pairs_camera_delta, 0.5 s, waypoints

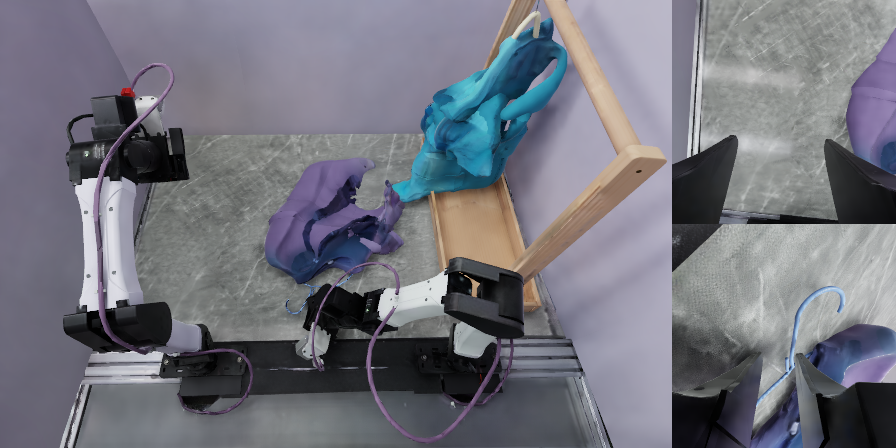R -56 210 965, -64 22 73, -67 -62 -40, 28. L -359 -111 793, -8 -21 98, 99 -9 6, 71. Camera 956, 1 -52 -86

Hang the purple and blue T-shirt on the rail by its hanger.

R: position x=-20 y=-10 z=+6 rotation rx=+0.5 ry=-1.0 rz=+1.3 grip=-4 | L: position x=+0 y=+0 z=+0 grip=+1
